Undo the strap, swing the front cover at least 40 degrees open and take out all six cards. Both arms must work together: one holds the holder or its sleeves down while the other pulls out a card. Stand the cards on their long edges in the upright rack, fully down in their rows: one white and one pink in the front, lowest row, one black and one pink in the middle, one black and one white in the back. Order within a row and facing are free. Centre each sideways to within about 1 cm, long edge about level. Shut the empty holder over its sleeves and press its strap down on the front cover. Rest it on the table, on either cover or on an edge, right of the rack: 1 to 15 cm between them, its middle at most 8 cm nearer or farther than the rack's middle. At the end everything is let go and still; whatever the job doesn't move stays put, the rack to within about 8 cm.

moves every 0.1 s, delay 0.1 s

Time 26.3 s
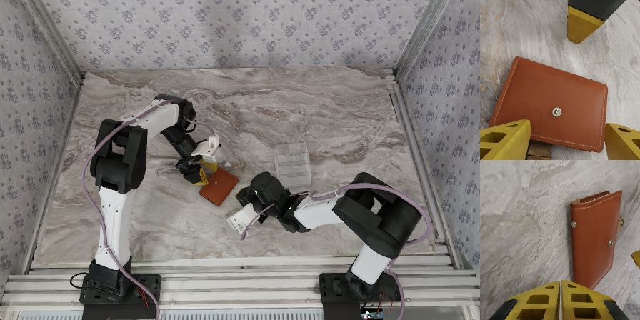C560 R496734354441567545452426547000 L475729366555570455467469411050

R526465496471538519500 L494491499467455525500
R529469496467542519500 L495491499467455525500
R529467498466544519500 L496491501468455524500
R527463500467545520500 L497490503469455524500
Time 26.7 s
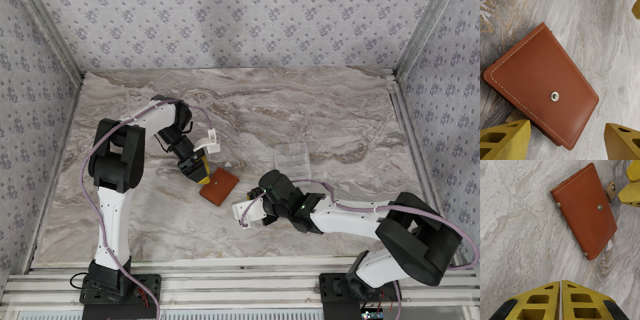C560 R504727349447573543482441578000 L473730366556570455516438423050

R526460502468546521500 L498489504475461520500
R526461500467546522500 L499489505481468517500
R526462497466545522500 L500488505490479510500
R524462495466544522500 L501487506497487505500
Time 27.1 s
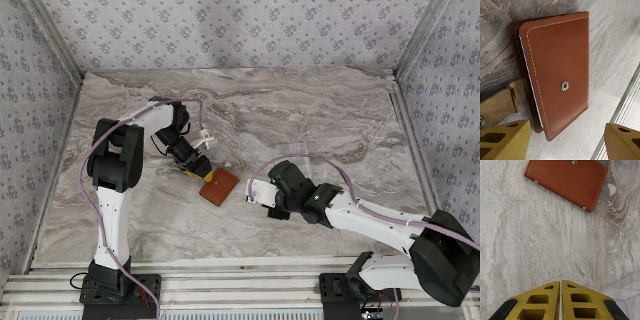C560 R515720348457581539528471591000 L472730365556569454553428456050

R513468496477530518500 L501488506502493501500
R503475498487517514500 L501488506504496500500
R495480500496507511500 L502487506506498499500
R492479505501503510500 L502487506506498498500
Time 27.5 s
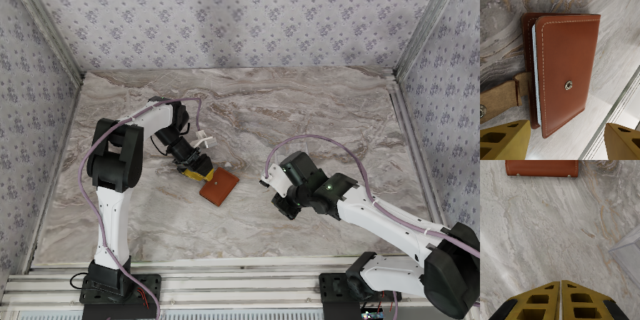C560 R521716345461587530558497582000 L472730365556569455560428464050

R490476510504502510500 L502489505506499498500
R490475511506501510500 L501494504504500499500
R490477511507500508500 L501499502
R491483509506500506500 L501502501
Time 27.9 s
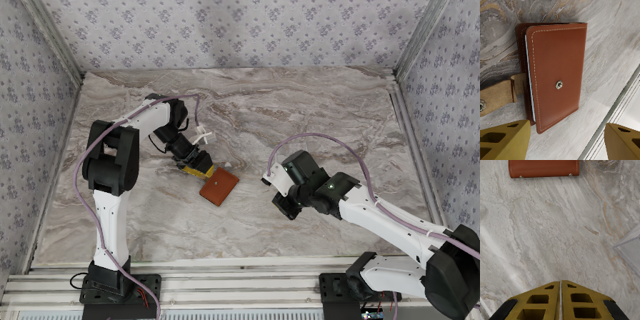C560 R521714345459586530560501580000 L472727366557571459559430461050

R493490508504499504500
R495495506503500503500
R497497504
R498499502
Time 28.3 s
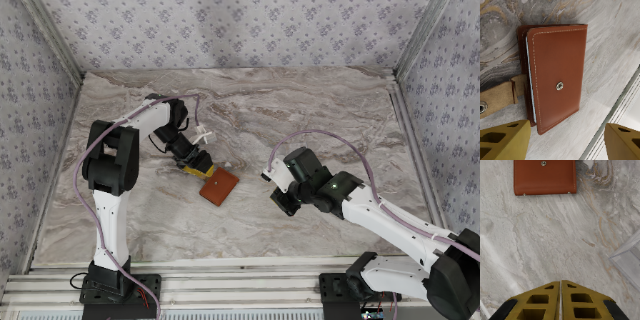C560 R519711346455583533560501580000 L472727367557571459559430461050

hold
hold
R501502500
R501502499
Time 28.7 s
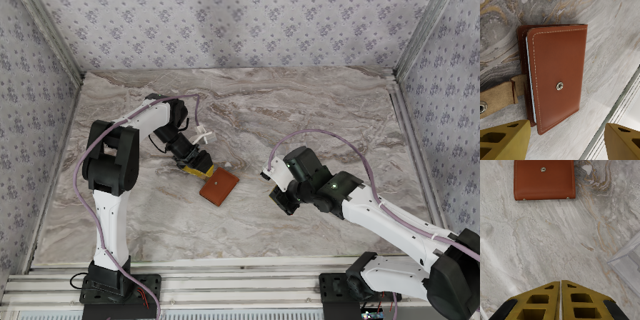C560 R519710347454582534560501580000 L472727367557571459559430461050

R501502499
R501502499
R502502499
R502502500
R502502499
R501502499500500499540 L508505511500499500500
R501502499500500499540 L516508522500498500500
R502502500500500499540 L520510527
R502502500500500499540 L521510522498498500500
R502502500500500499540 L515506510497498499500
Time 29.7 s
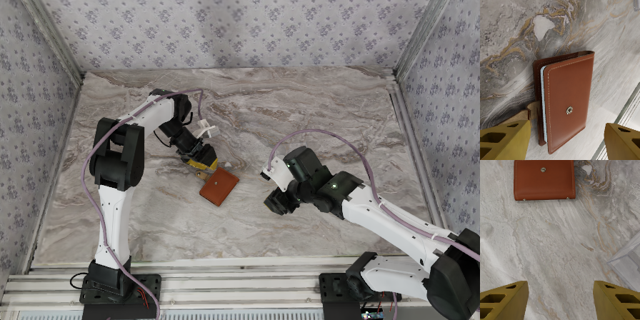C560 R519710347454582534560501580057 L476729374558572462560431460050

R501502499500500499524 L509502502497498499500
R501502499500500499508 L508506496497499499500
R501502499 L510511494497499499500
R502502500 L513513492
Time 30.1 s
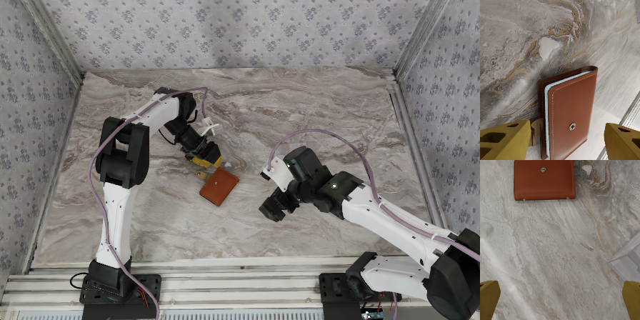C560 R519710347454582534560501580090 L478730376558573462561431461050

R501502499 L514515490497500498500
R501502499 L514512490497500498500
L513508491498499498500
L513506491498499498500
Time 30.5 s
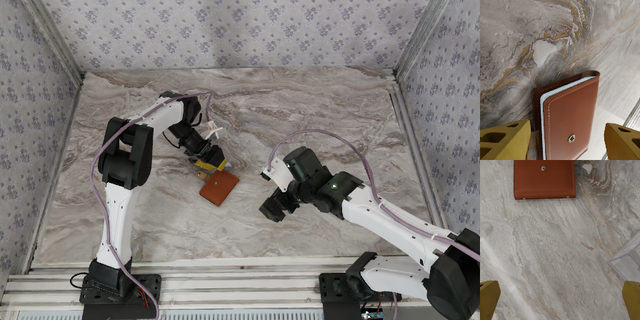C560 R519711347454582533560501580090 L480733375557573462561431461050

L512503491498499498500
L511499494499499497500
L510496495499499497500
L509492495499499497500
